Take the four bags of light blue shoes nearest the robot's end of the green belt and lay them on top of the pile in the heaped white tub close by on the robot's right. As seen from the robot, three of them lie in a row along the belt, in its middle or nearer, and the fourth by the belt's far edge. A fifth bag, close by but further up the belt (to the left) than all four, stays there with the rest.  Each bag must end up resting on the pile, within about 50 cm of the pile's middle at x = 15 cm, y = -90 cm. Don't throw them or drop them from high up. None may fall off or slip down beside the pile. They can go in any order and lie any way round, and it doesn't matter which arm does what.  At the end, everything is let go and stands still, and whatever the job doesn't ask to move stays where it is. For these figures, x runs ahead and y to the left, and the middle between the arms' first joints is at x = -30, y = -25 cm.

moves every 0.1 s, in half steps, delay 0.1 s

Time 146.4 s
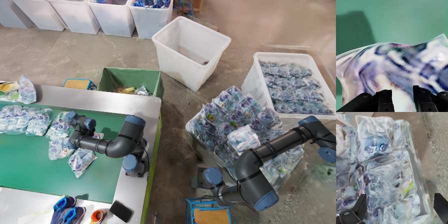C561 R729736314523597512546500411088 L343805350505597476466479408025

L514452655506486517490
L525456646506486515490
L532460633506486513490
L536466616506488511490
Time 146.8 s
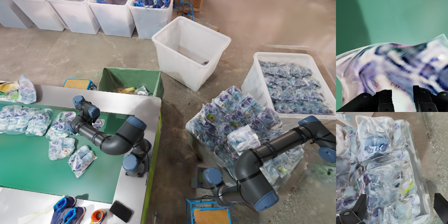C561 R729736314523597512546500411088 L345796377497598479477479405025

L535474594505492509490
L530482571505494505490
L520490544
L509496519
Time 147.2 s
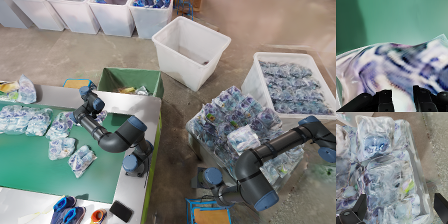C561 R729736314523597512546500411088 L351792394492598482483481403025

L503500506
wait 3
L503500504
L508498513502498502490
L514498528
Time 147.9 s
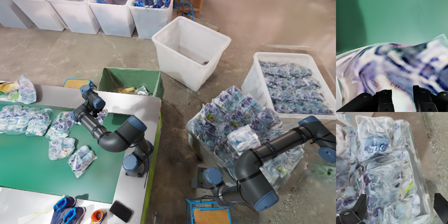C561 R729736314523597512546500411088 L352791395492598482484481403025

L522496545505496505490
L530494561505494505490
L542492575507492507490
L552492588507492505490
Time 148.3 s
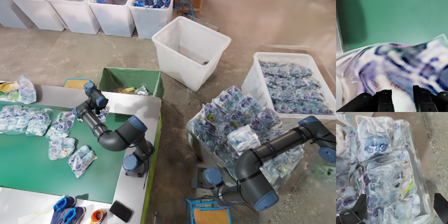C561 R729736314523597512546500411088 L356790404490598485487483402025

L565492598509490507490
L579490609511490507490
L594490617513488506490
L611490623515488504490
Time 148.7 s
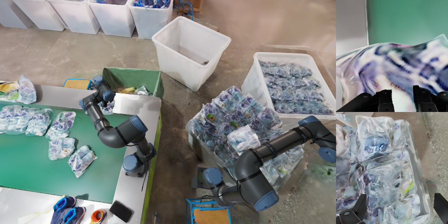C561 R729736314523597512546500411088 L368789422487599490494489401025

L629490624515486504490
L647490624517486504490
L667490621516484502490
L685492615518484500490
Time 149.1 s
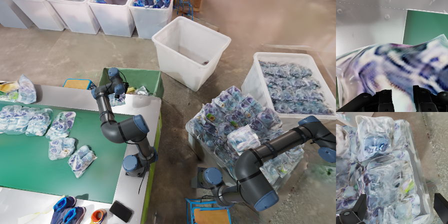C561 R729736314523597512546500411088 L393787444485599498503498400025

L704492608518484498490
L720494596518484496490
L739494583517484494490
L753494567517482492490
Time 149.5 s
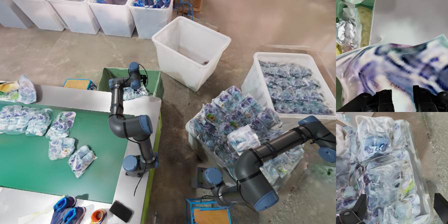C561 R729736314523597512546500411088 L430785463486599507513509401025

L767496548517482490490
L774498528516482486490
L781500505514484484490
L784500485512484482490
